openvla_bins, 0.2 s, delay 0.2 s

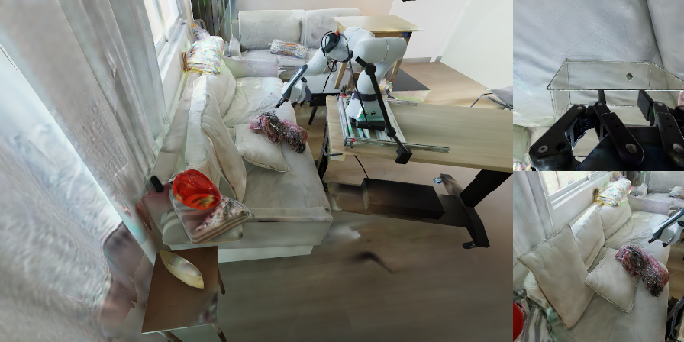R 173 -545 1923, -45 32 83, -48 70 -53, 46. Camera 1098, 0 -71 -71

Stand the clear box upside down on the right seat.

133 132 129 127 130 128 134
